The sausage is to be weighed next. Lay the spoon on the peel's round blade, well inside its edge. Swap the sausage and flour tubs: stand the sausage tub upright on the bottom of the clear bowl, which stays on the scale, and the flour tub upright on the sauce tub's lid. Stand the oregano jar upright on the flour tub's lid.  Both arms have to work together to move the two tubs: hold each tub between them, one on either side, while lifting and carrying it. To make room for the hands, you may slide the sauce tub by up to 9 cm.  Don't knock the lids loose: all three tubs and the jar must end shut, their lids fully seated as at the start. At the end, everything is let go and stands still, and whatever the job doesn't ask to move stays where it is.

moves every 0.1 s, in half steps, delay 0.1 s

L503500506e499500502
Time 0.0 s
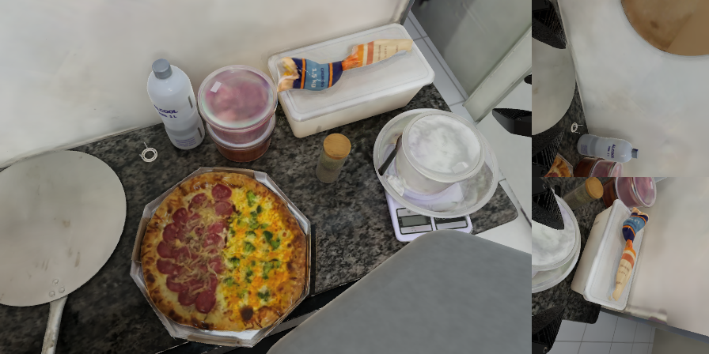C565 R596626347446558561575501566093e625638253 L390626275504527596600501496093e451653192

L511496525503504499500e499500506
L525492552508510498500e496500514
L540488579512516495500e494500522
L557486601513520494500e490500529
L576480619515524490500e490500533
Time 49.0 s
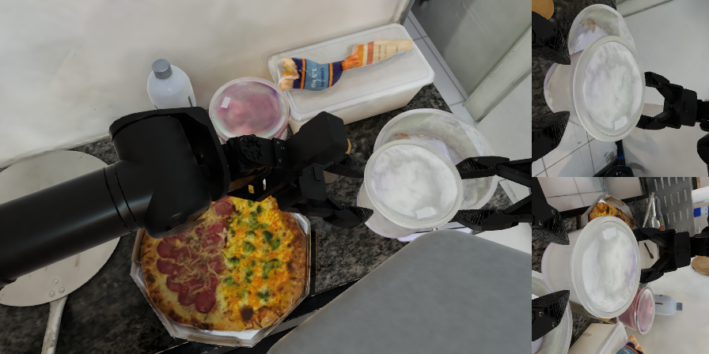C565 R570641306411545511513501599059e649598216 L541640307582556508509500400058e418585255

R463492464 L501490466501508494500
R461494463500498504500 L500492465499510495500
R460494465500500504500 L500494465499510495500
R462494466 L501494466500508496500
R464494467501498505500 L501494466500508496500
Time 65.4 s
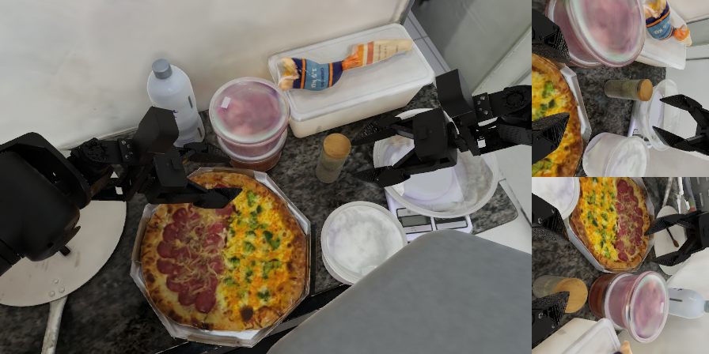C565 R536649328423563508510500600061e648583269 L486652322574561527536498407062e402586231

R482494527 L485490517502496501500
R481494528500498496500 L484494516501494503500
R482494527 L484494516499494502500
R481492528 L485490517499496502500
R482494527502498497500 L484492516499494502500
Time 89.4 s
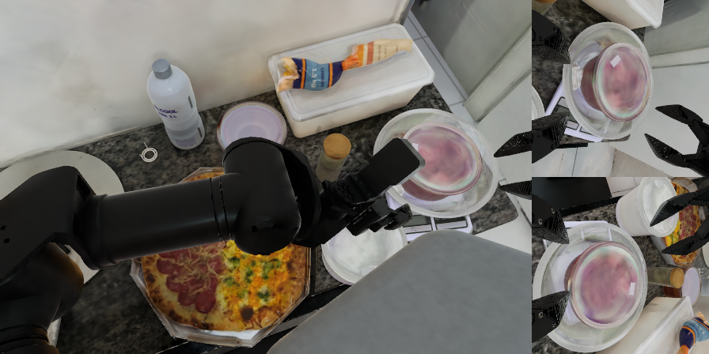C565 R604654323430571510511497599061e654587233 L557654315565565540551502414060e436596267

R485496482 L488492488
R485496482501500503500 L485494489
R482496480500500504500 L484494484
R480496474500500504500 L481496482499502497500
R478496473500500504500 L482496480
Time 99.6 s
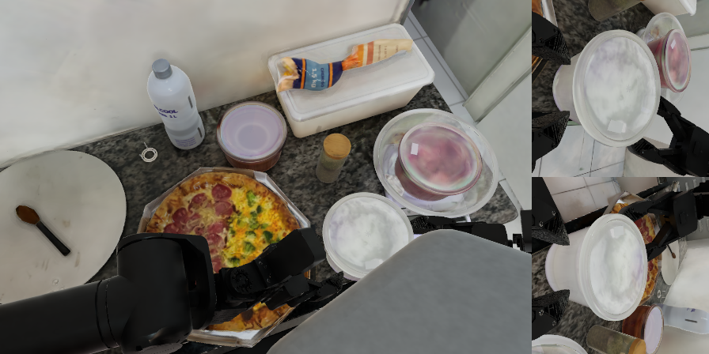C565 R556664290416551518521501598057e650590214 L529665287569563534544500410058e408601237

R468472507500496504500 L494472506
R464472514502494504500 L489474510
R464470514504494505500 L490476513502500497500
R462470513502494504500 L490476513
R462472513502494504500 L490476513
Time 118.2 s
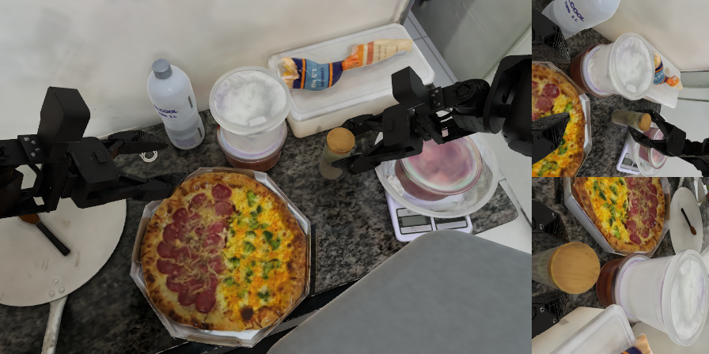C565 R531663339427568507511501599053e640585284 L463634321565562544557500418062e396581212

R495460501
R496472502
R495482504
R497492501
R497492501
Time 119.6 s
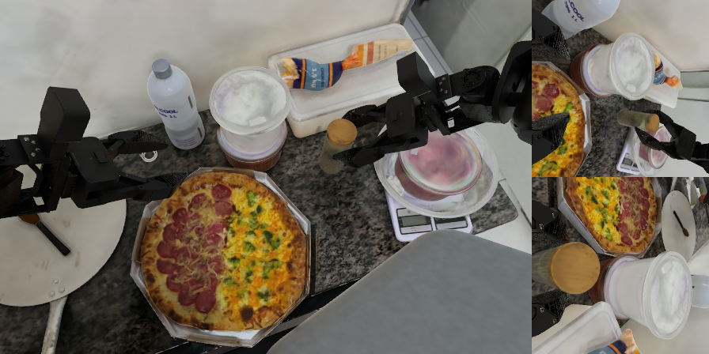C565 R530655340427568507510501599053e640583284 L463634321565562544557500418062e396581212

R467356560508492498500e467476541
R464324553505494499500e463468543
R459306530502494504500e460464541
R463312508502494508500e464464534
R474346494500494507500e472470523
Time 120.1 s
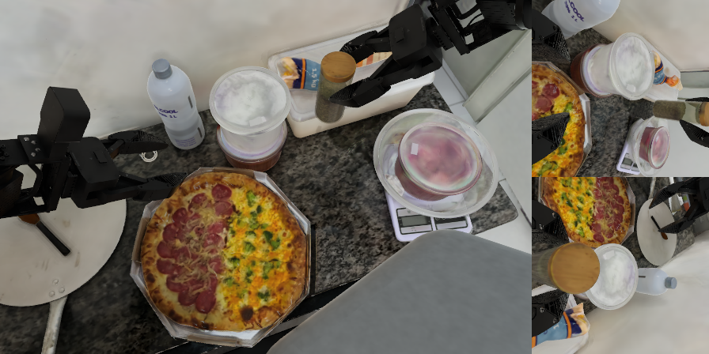C565 R523619348428569503504500600053e632577293 L463634321565562544557500418062e396581212

R484400491500496504500e482480515
R492456498e491492507
R499492502
hold
hold
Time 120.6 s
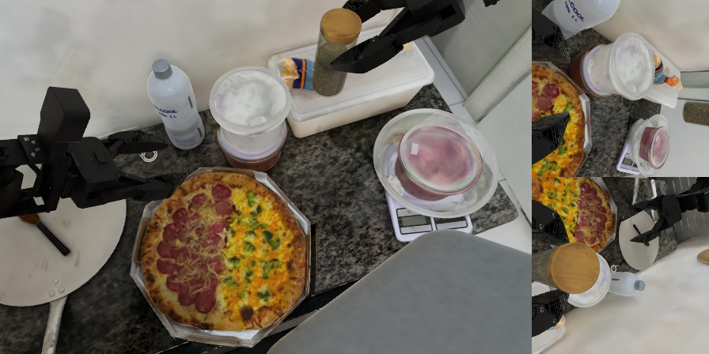C565 R521601347426567501501500600053e627573297 L463634321565562544557500418062e396581212

hold
R488508509e489506510
R454520524503496499500e459516534
R410538535504490498500e421532560
R376556534501488498500e391552571
R366566523496490502500e381566560
R383564510494492503500e395566541
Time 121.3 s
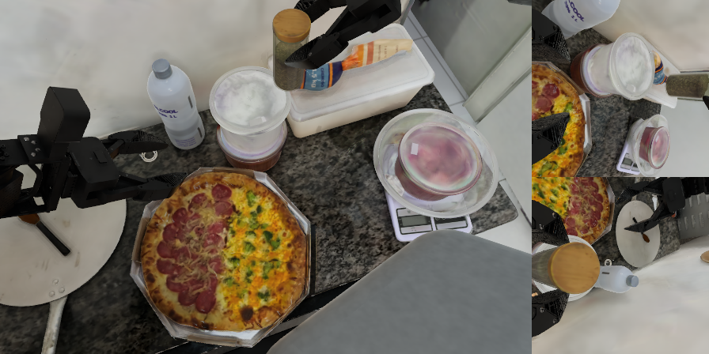C565 R502609354427568499496497600053e613579306 L463634321565562544557500418062e396581212

R423546501494496503500e430546521
R467518497e470522508
R494504503
R500500504
hold
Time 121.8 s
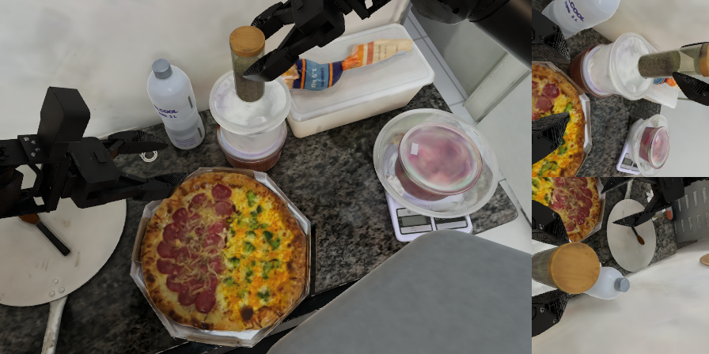C565 R489617355426567495493500600053e600588311 L463634321565562544557500418062e396581212

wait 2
R500512500
R500524500
R500522500
R503514499
R503510499
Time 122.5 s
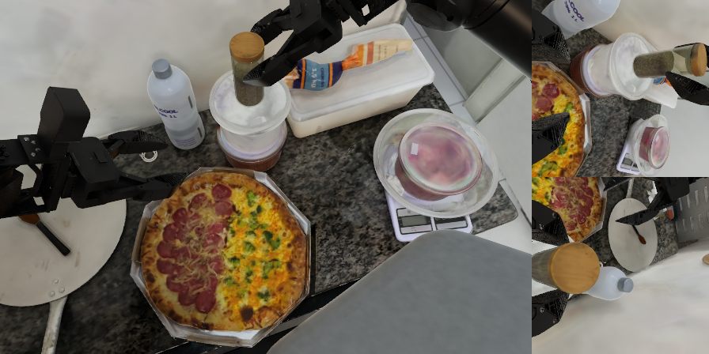C565 R489620355426567495493500600053e601590311 L463634321565562544557500418062e396581212

R502512501
R500510500
R500506500500500500524
R501504498500500500524
R503504499499500497519
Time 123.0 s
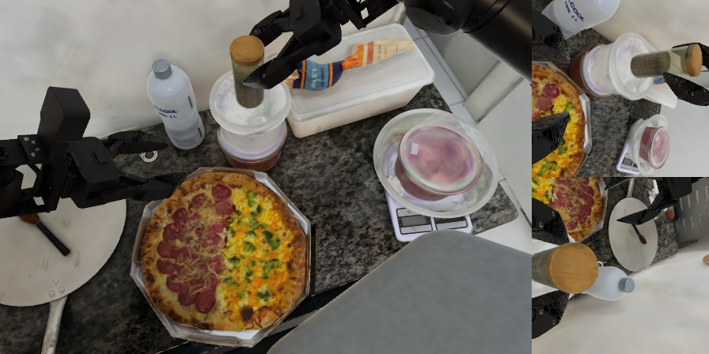C565 R488621355425566495493500600062e601590311 L463634321565562544557500418062e396581212

R503504499499500497508
hold
hold
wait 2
R509492501
R518484501
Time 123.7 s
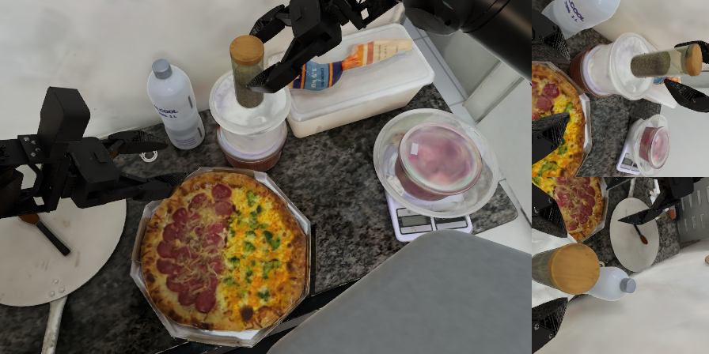C565 R489621355426567494493501600076e601590311 L463634321565562544557500418062e396581212

R523478504
R524476502
R522474501
R523476504
R522476501
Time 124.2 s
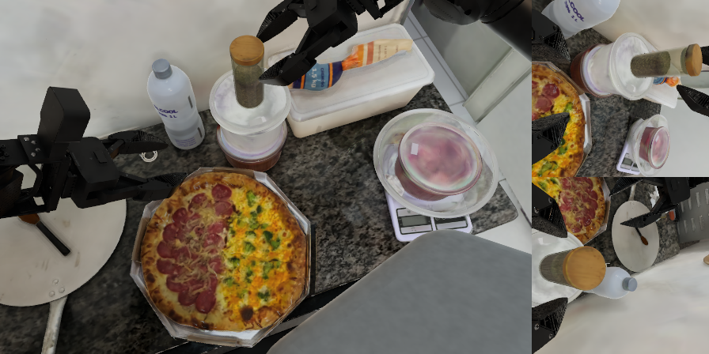C565 R494617355426567494493501600076e604588310 L463634321565562544557500418062e396581212

R524476502
R515480502
R515480502
R521478500
R524476502
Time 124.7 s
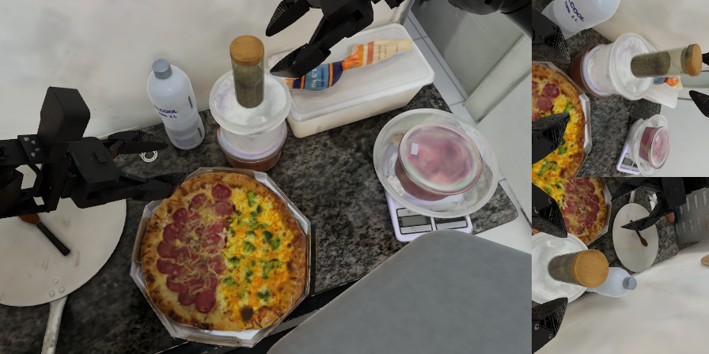C565 R499613355426567494493501600076e607586309 L463634321565562544557500418062e396581212

R524476502
R522476501
R523476504
R522476501
R524476502
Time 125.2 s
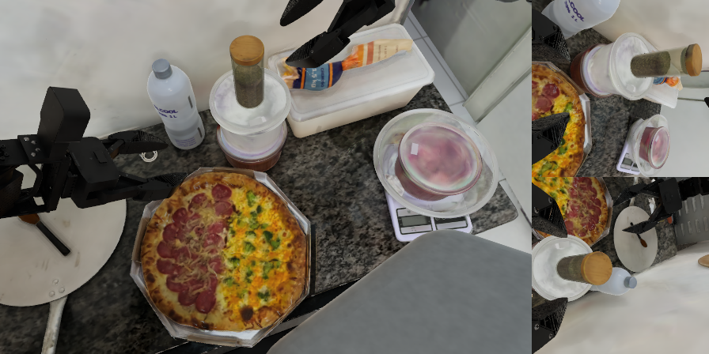C565 R504608356426567494493501600076e610583308 L463634321565562544557500418062e396581212

R515482502
R505490503
hold
hold
hold
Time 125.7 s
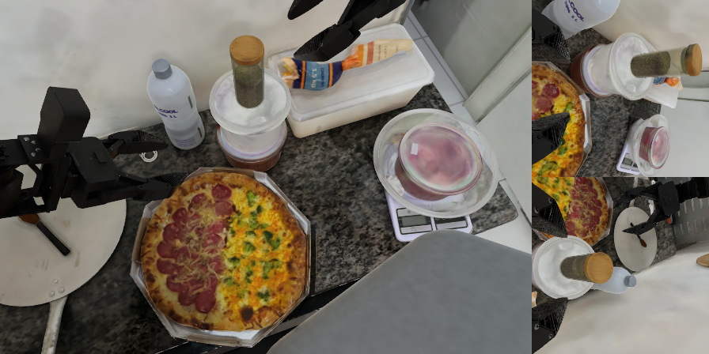C565 R507605356426567494493501600076e612582307 L463634321565562544557500418062e396581212

hold
hold
hold
hold
hold
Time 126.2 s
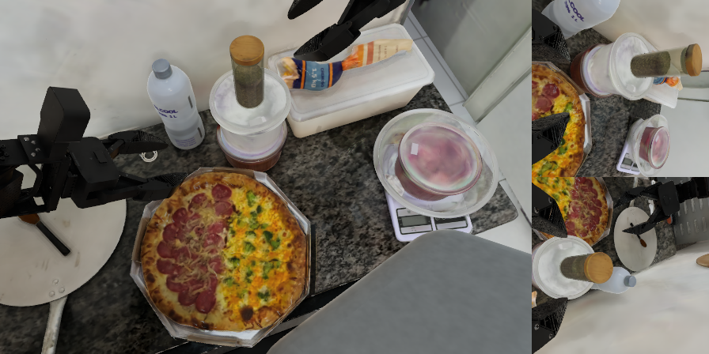C565 R507605356426567494493501600076e612582307 L463634321565562544557500418062e396581212

hold
hold
hold
hold
hold
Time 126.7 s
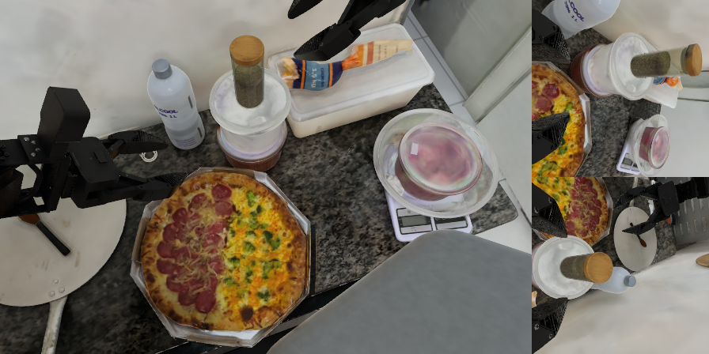C565 R507605356426567494493500600076e612582307 L463634321565562544557500418062e396581212

done
